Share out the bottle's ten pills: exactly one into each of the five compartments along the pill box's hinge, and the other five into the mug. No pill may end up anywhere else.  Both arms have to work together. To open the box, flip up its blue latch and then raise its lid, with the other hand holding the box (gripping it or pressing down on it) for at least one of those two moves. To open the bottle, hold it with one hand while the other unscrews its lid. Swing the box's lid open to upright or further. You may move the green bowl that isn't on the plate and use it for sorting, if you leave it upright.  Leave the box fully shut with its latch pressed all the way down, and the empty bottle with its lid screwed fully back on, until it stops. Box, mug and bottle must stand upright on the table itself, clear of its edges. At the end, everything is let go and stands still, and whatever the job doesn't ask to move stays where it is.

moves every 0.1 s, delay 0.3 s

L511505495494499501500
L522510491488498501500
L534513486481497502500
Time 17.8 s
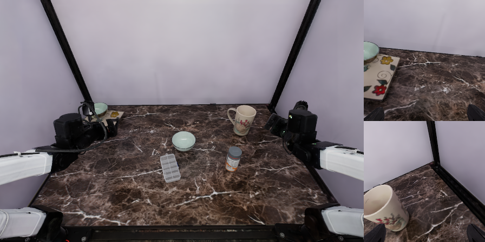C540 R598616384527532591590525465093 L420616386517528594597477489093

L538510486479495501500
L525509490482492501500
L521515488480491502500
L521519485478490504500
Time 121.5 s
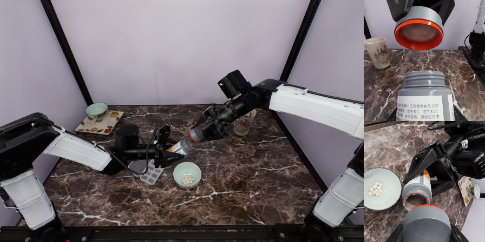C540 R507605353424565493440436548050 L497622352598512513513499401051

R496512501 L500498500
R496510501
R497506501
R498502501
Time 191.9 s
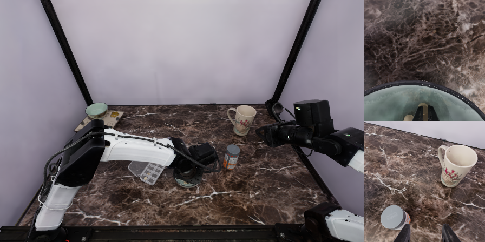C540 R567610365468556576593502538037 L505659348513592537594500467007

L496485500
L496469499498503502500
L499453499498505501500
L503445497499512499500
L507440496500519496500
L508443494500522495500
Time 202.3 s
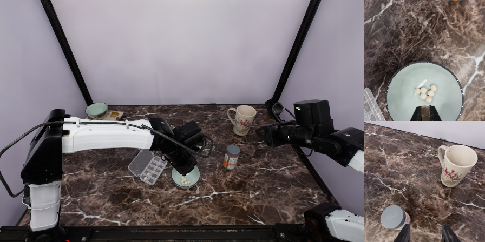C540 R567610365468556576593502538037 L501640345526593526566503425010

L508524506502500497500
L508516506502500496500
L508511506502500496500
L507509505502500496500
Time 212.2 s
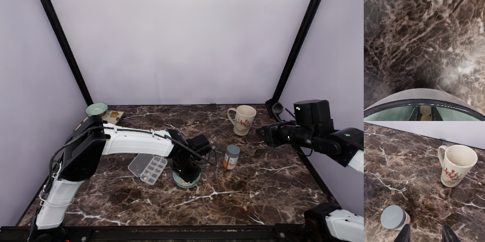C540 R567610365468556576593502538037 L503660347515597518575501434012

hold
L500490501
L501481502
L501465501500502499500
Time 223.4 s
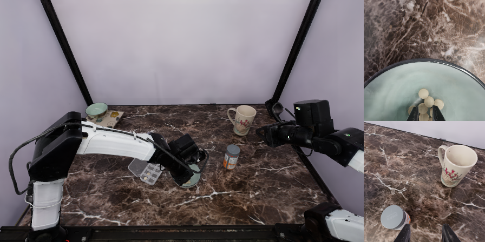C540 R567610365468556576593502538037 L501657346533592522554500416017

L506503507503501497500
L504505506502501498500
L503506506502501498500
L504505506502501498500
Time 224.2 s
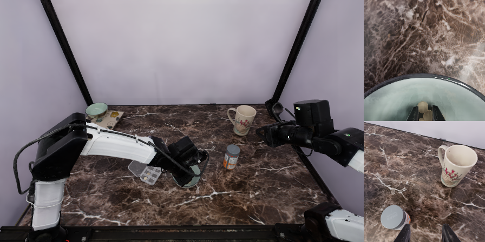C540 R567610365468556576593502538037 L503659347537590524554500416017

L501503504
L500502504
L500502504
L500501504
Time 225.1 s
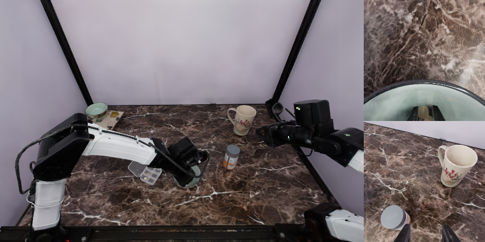C540 R567610365468556576593502538037 L504660347539589525553501415017

L499502500
L499502500
L499502500
L499502500499500501491
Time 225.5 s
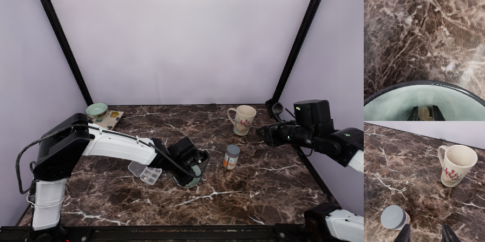C540 R567610365468556576593502538037 L504660348539588525553501415017

L499502499499500501491
L499501500499500501495
L498501499
hold
hold
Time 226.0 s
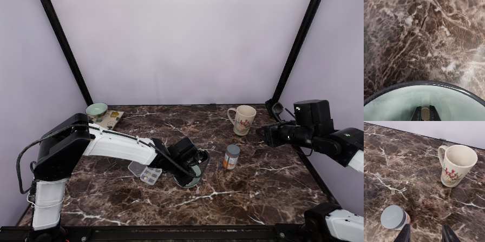C540 R567610365468556576593502538037 L505660348539588525553501415010

L499492500
L500484501
L499467500499502502500
L499452499499503503500
L497445497497508506500
L495443493495513508500
L491450490494515510500
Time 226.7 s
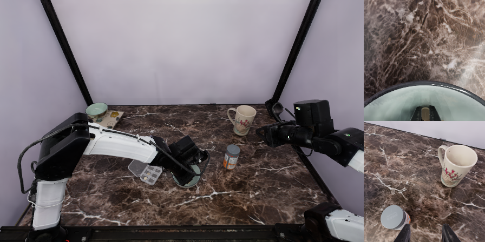C540 R567610365468556576593502538037 L503659348535590524553502415010

L487461487494516511500
L487477487495512509500
L490488488496508506500
L494491491497504503500
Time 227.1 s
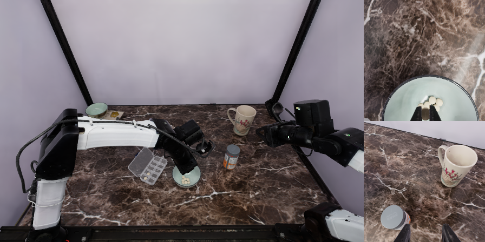C540 R567610365468556576593502538037 L504645349531593518544503410010

L500488495
L504485497500502497500
L506483499501501496500
L506484499501501495500
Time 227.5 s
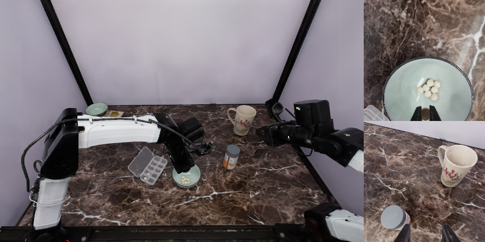C540 R567610365468556576593502538037 L500644346522597511538502407010

L505485500501501496500
L503489499501501497500
L502489500501500497500
L501490500501500497500
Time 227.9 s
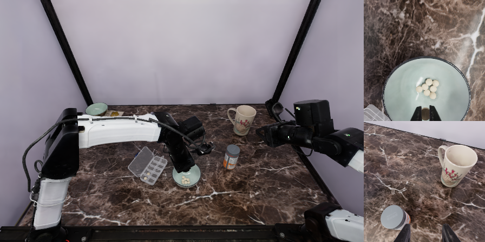C540 R567610365468556576593502538037 L500643346523597510537501407010

L501491501
L501493500
L501497500
hold
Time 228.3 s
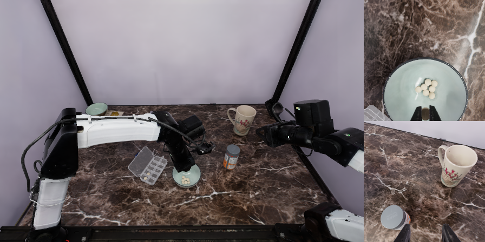C540 R567610365468556576593502538037 L501642346524596510536501407010

L500503501
L500504500
L500503500
L500503500
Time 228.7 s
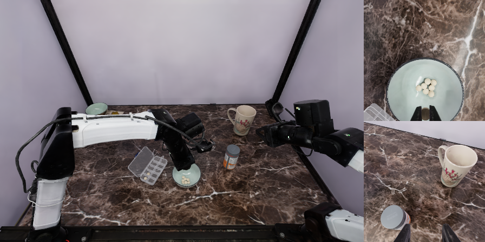C540 R567610365468556576593502538037 L501640346526596511536501407010

L500503500
L500503500
L500503500
L499504500
L499503500
L499504499
L499503499
L499503500
L499502500
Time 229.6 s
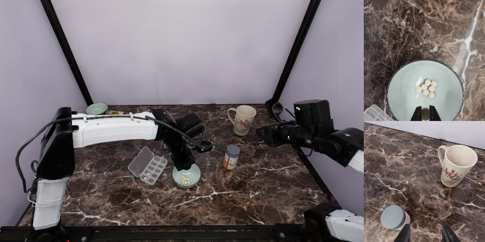C540 R567610365468556576593502538037 L501640346526596511536501407010

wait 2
L488492504501505501500
L477482508502510501500
L463482513501516503500
L455479516501519505500
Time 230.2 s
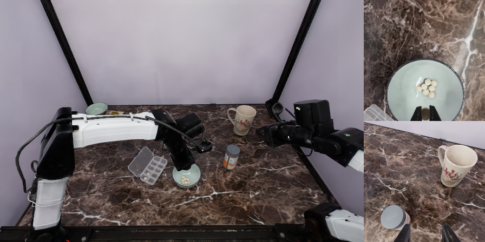C540 R567610365468556576593502538037 L501640346526596511536501407010

L459483511501519505500
L459493507500521507500
L457502504499523508500
L461503502498522508500
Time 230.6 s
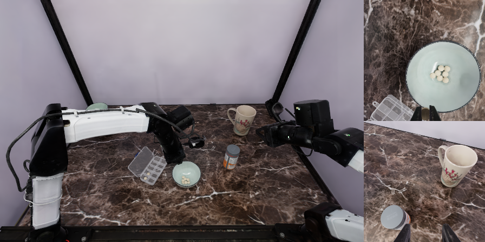C540 R567610365468556576593502538037 L492637352525596510527503404010

L459504506499522507500
L457503508499522507500
L461503505499521506500
L466511504499518505500
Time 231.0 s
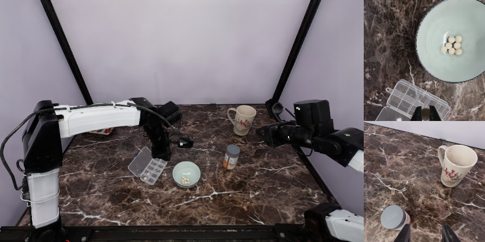C540 R567610365468556576593502538037 L481639355519598505510503401010

L473517501498515504500
L478519499498512503500
L487517501499508501500
L494515502500506500500
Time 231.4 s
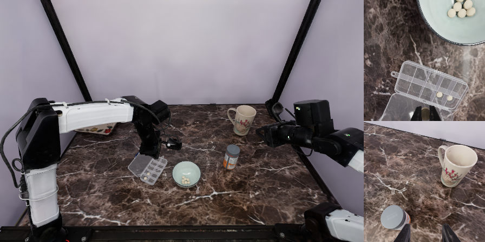C540 R567610365468556576593502538037 L469643359513599501494502400010

L497514502500504499500
L498514501
L498514500
L498510500
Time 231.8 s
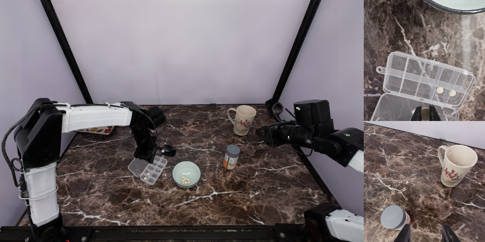C540 R567610365468556576593502538037 L464649359511599499487500401010

L499509500
L499510499
L499513497
L498514497497501502500
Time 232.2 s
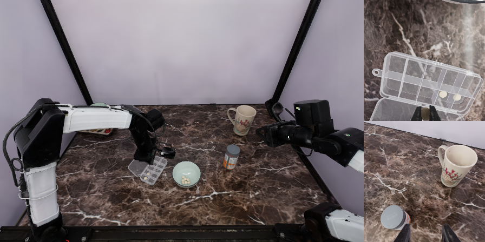C540 R567610365468556576593502538037 L464652360512599500486502401010

L499512498497501501500
L499510498497501502500
L498509497497501502500
L498509496497501502500
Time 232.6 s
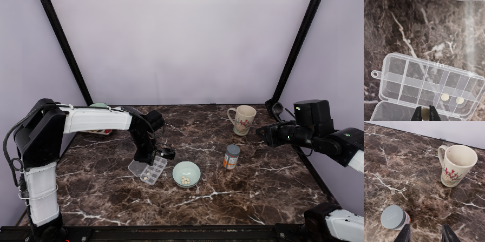C540 R567610365468556576593502538037 L464653360512599501486502401010

L498508496497501502500
L498508496497501502500
L498507496497500502500
L498505497
L498502497
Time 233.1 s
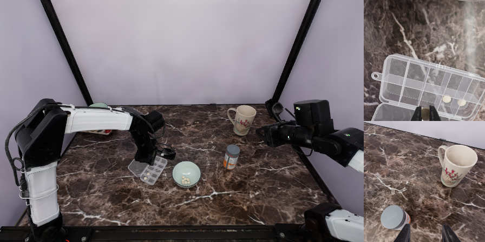C540 R567610365468556576593502538037 L464654360512599501485502401010

L499500498
L498499498
L499499498
L499499499
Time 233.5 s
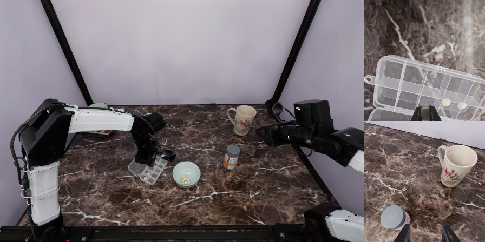C540 R567610365468556576593502538037 L464656360511599499485500401010

L499499500500500500507
L499499500500500500507
L499499500500500500506
hold
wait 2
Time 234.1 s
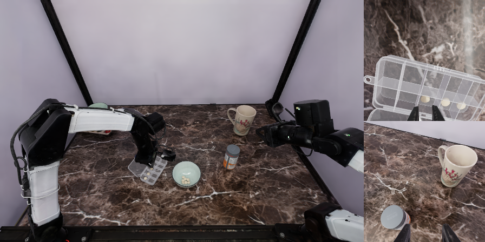C540 R567610365468556576593502538037 L464656359511599499485500401016

L504480499501498498500
L507461499503497496500
L519445494503489494500
L532431493505481491500
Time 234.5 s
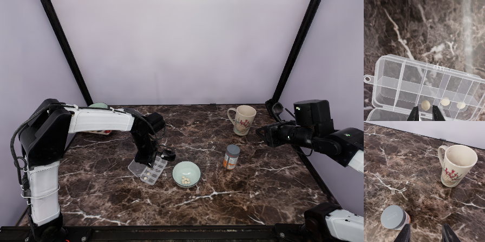C540 R567610365468556576593502538037 L464656359511599498485500401017

L543438487505475490500
L545454480503471491500
L544475479500469493500
L544487482500467493500
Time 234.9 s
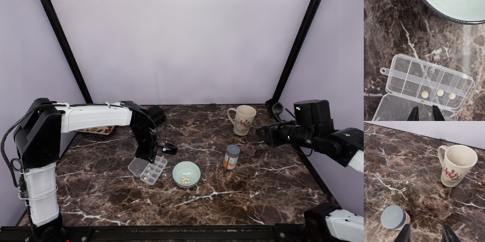C540 R567610365468556576593502538037 L468645359514599501494502400017

L547491487503466492500
L550496490504465492500
L552504492505467492500
L554508495506469491500
